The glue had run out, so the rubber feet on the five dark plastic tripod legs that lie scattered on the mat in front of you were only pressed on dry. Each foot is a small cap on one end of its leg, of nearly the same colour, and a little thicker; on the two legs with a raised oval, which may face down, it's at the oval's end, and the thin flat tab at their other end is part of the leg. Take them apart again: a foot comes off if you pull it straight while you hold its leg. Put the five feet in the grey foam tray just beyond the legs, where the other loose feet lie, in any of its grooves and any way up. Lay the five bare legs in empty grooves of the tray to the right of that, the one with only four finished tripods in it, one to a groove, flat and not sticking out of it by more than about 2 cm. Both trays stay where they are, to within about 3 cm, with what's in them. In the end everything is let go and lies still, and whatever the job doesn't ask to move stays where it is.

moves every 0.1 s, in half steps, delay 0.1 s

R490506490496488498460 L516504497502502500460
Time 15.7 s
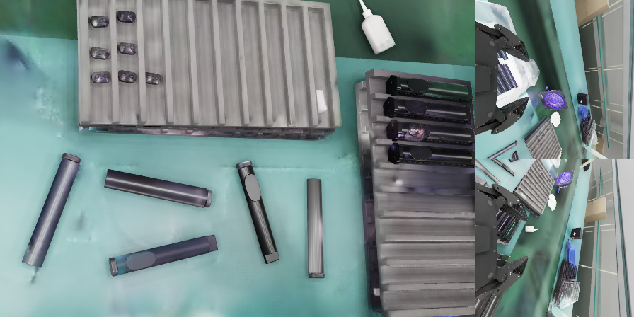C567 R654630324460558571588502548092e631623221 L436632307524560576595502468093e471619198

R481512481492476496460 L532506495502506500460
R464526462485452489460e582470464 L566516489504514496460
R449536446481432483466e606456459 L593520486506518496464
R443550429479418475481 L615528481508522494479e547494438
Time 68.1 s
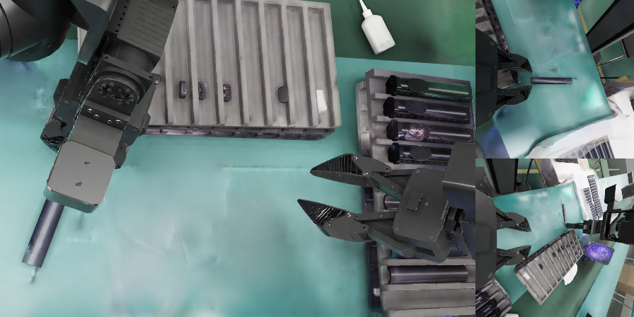C567 R582656278443578527543501590035e685558236 L519680285493597479405499530034e459596261

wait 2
L498506500
L496512502498498498500
L494520500
L494526500
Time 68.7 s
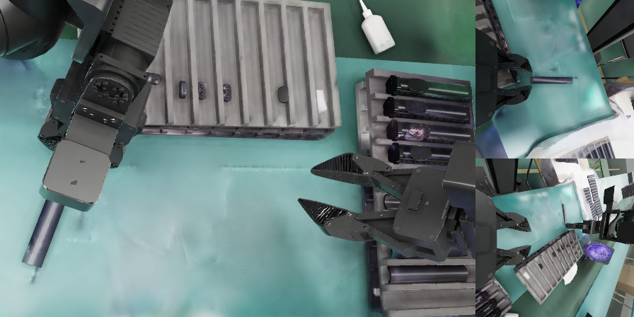C567 R582656278443578527543501590035e685558236 L518682286493597478404500529034e459596262

L500520498e502496506
L502512500e500492508
L498504502500500502480
L498502502500500502480
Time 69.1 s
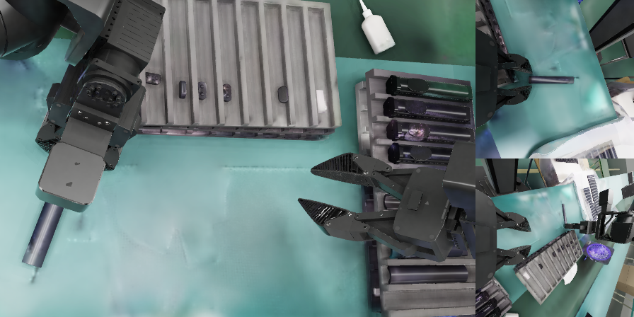C567 R582656278443578527543501590035e685558236 L518685285493597478404500529030e460596262

L500500500500500500484
L500500502500500500494
L500488502500500500494
L500476502500500500494
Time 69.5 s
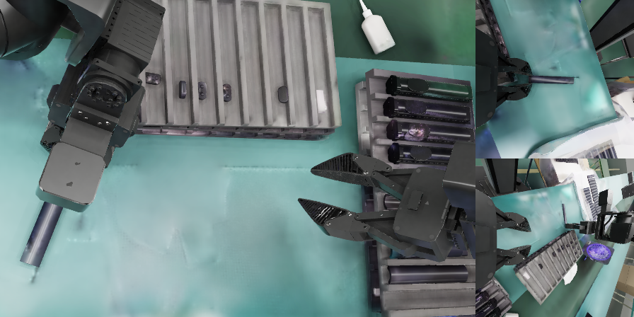C567 R582656278443578527543501590035e685558236 L518684285493597478404500529020e459595262

L504450502500498500504
L504430502
L526428505502480498500e472468505
L544436506502460498500e476474503
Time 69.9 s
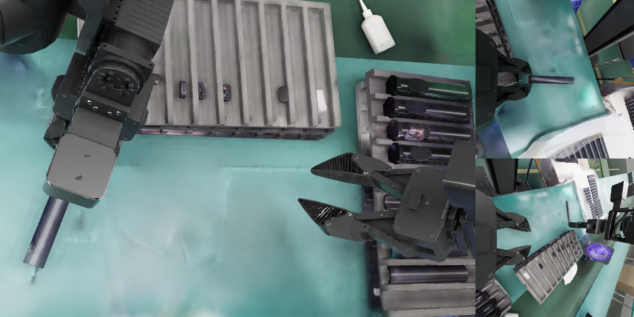C567 R582656278443578527543501590035e685558236 L520673286495597477403500522020e457593262

L564456501502444500500
L580472500502432500500
L592482496500426498500
L598484493500424498500e530534495
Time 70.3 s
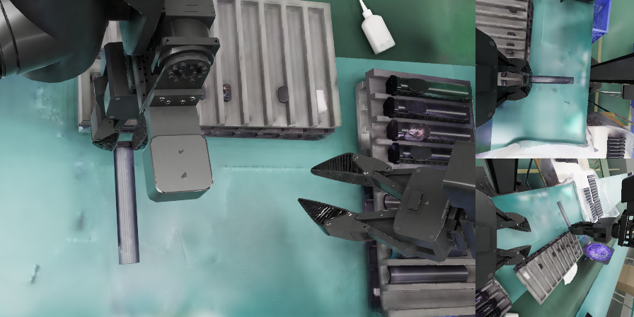C567 R582656278443578527543501590035e685558236 L534666287505598479403499474020e457594261

L600486493500424498500e542536500
L602486493500424498500
L598488489498428496500
L596488488498432496500
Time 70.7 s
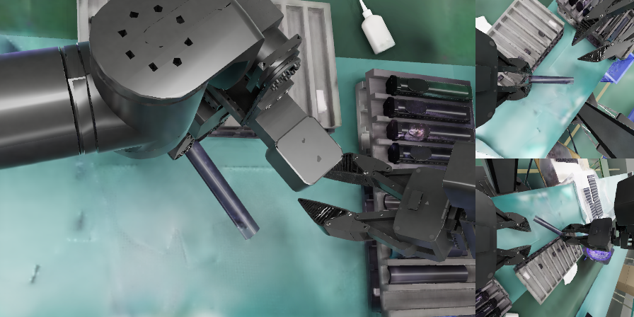C567 R582656278443578527543501590035e685558236 L553664288516598486433500426020e466601261

L574492491498448498500e571514523
L558494489498466498500e553498530
L526496499500484500500
L512498497
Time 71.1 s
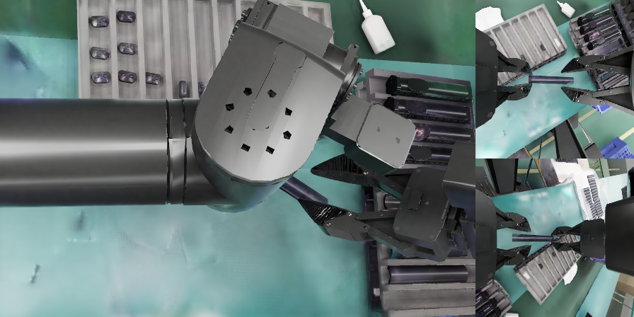C567 R582656278443578527543501590035e685558236 L564662287520597490456500410020e477605264

hold
hold
R498510502
R494518504502502500500
R492528502
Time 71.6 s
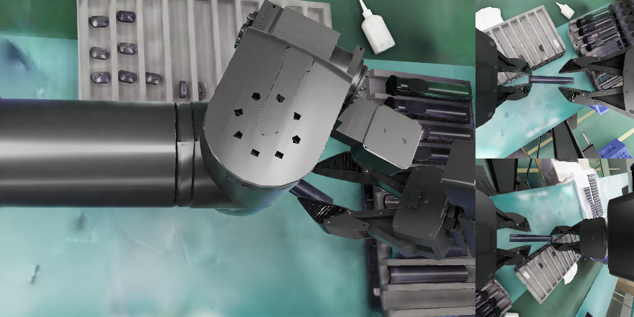C567 R582658280444578528544499590035e685559236 L564662287520597490456500410020e478604265

R492534498498504502500 Le495480518
R498528498 Le493476522
R500520494 L496498504
R500510494500500500464
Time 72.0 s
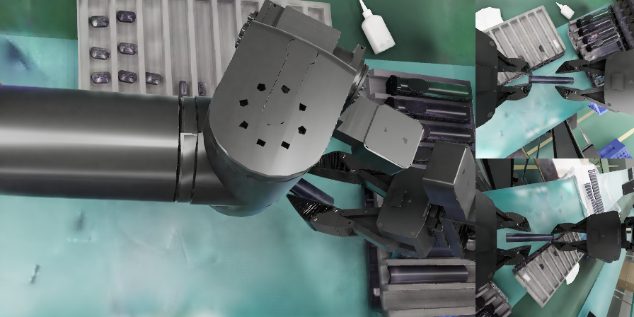C567 R581662280443577529546500589035e684562238 L564662287520597490456500410020e478602266

R498506494500500500464
R498504496500500500474
R498502498500498500482 Le497480516
R506502494500500498482 L494500502e491480516
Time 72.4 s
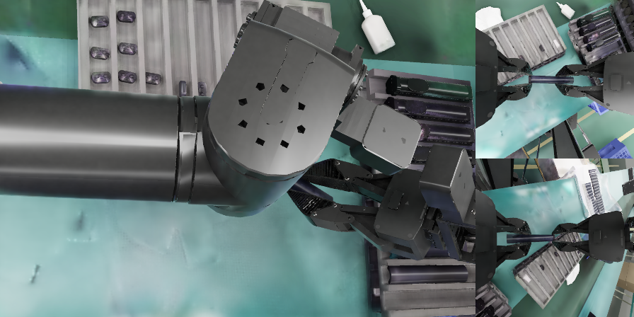C567 R581663279443577529545500589019e684563237 L564663287521597489457499410020e477602267

R510500492500500500482 L488498507
R523502487 L477500513
R535506482 L465504520
R541514480498500494490 L463506522
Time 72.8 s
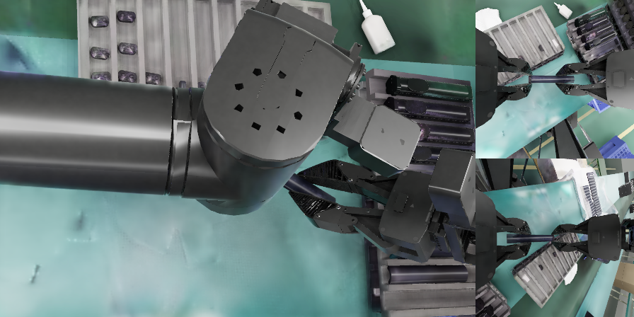C567 R581661279441575529545500589019e685561236 L563661287521597489454500411020e475600268

R539518480496502492490 L467508520500494504500
R508502490 L492500506
R502500494 L496500502
R500500496
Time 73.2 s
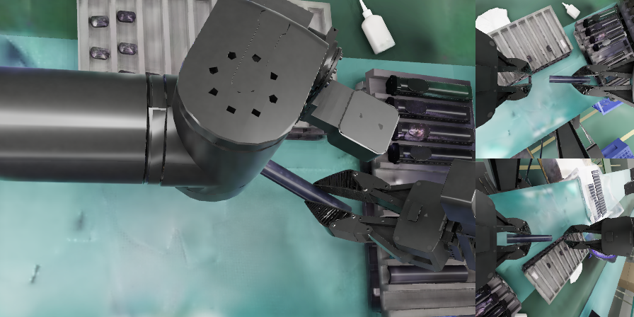C567 R587663277444578529545500589019e686557234 L558662290520597490456499410020e472599267

hold
hold
hold
hold
hold
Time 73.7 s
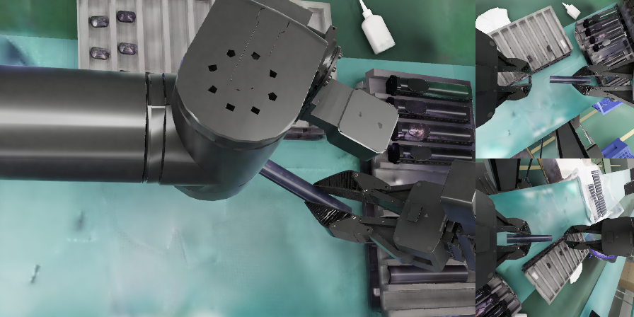C567 R587663276444578529545500589019e686557234 L558662290520597490456499410020e472599267

hold
hold
R512500491500496502490 L496502510500496500500
R525500483500492502490 L493502520500490500500
R559504467500486498490 L490502533500482500500
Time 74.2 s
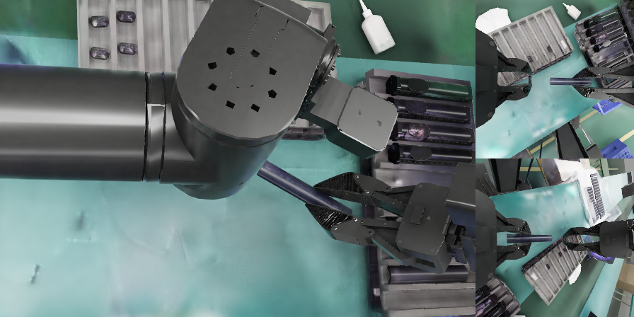C567 R589663275442577527543500590019e686553232 L557662292520597491459500409020e472599267

R578502456500482498490 L488504537500480498500
R602506445498478498490 L484504547500476498500
R609506439498476498490 L480504553500472500500
R615508437500476496490 L479506559500470500500
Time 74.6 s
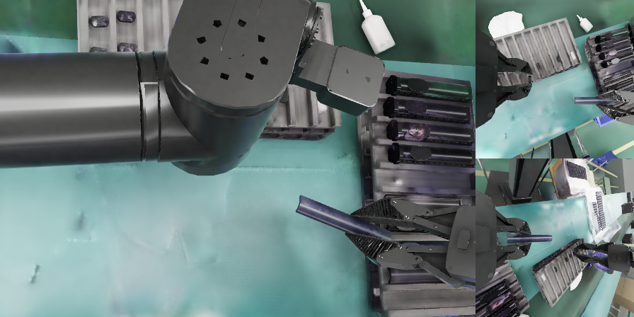C567 R605661265437576517527500596019e686542226 L554663301522597494475500403020e472599267

R615506435500474498490 L481506559500470500500
R615506437498474498490 L481508559500468500500
R617508438498476496490 L483510557500470498500
R600514447500478496490 L484516549498474498500
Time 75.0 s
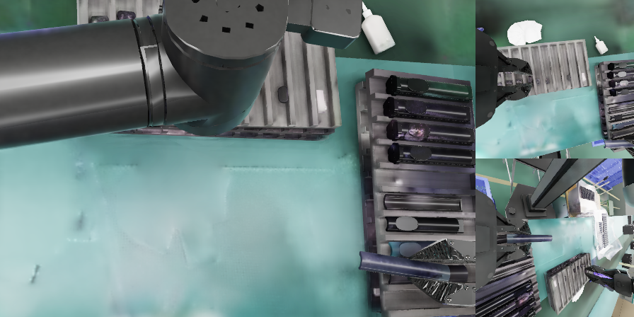C567 R626661252434575505508500600019e685536224 L550665313523597500496501400020e474600267

R586522454500482498490e503514514 L484522545498476500500
R553528472500488500490e505524518 L491526528500484500500
R533534484500494498490 L497526516500490500500
R510522496 L500520504
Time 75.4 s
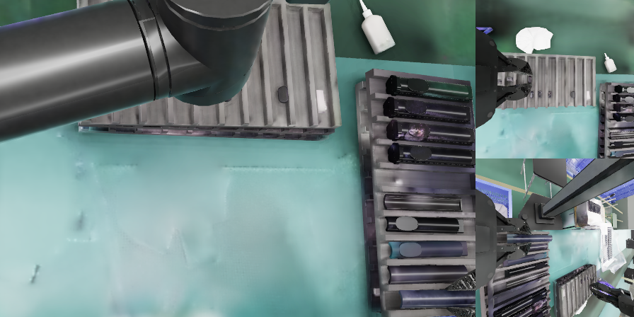C567 R638666245435576499499500600019e686538225 L547669320522597502508501400020e477602267

R504514500 L502512500
R500506500 L502506498
L502504498
hold
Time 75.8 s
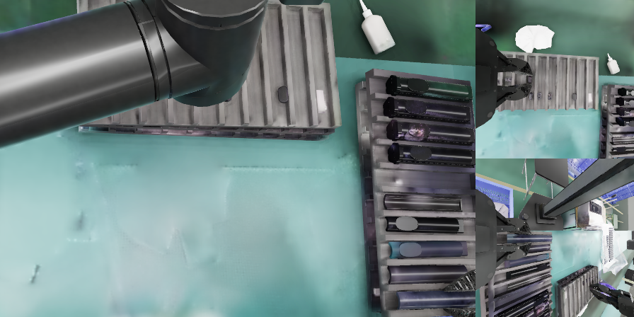C567 R638667245435576499498500600019e686540226 L547671320522597502509500400020e477603266

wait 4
R500500500500500500514 L500500500500500500514
R500500500500500500512 L500498500500500500510
R500492500500500500510 L500490500500500500508
R500484500 L500484500
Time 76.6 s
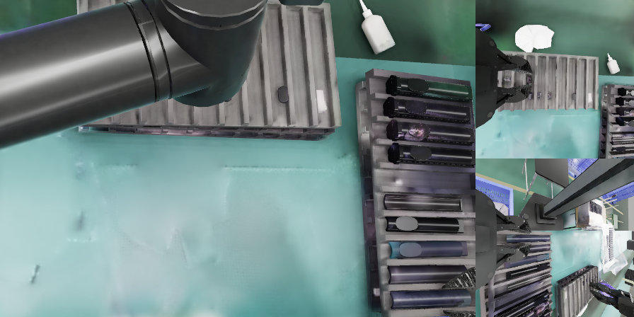C567 R638667245435576499498500600029e686539225 L547670319523597502509500400029e477602266

R506462502 L494462502
R512446503 L486446501
R520438505500500498515 L480434505502500500515
R522436505500500498515 L476434503502500500515
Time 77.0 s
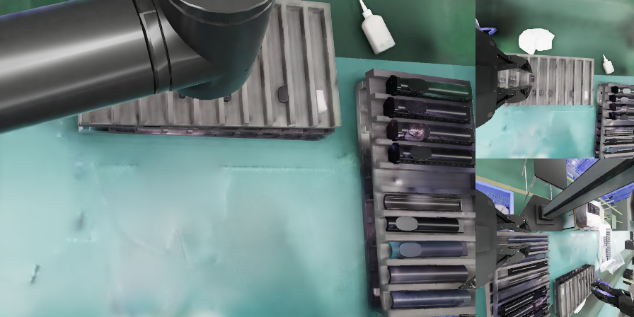C567 R640658244435576498499501600033e685533224 L546661319523597501509499400032e475599268

R518450507502500500512 L478450505502500500512
R514468505502500500505 L484466503502502500505
R508484504 L490484500
R506494504 L496492502
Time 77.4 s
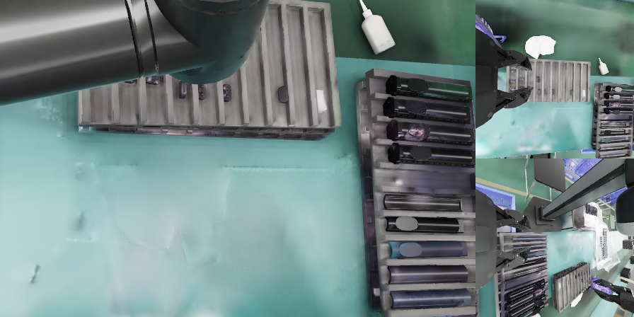C567 R643651245435576499499500600044e683526222 L542654319523597502508500400044e471595270

hold
hold
hold
hold
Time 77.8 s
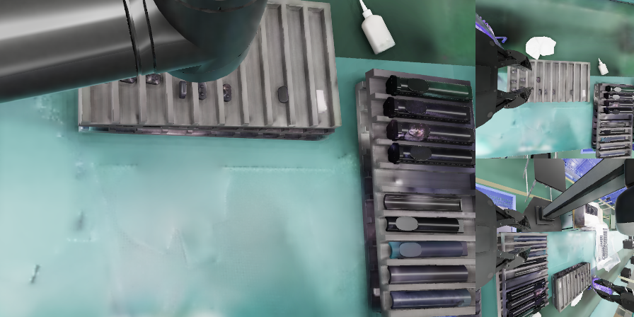C567 R643651245435576499499500600044e683526222 L542654319523597502508500400044e471595270

hold
hold
hold
hold
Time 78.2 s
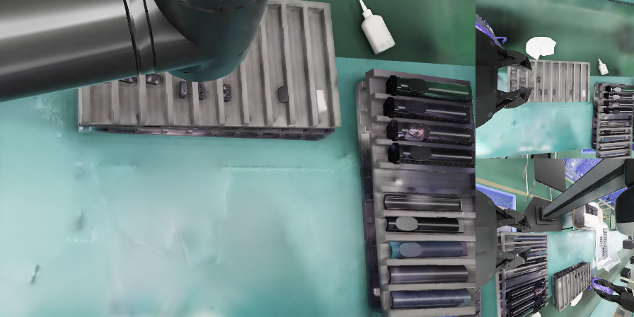C567 R643651245435576499499500600044e683526222 L542654319523597502508500400044e471595270

hold
hold
hold
hold
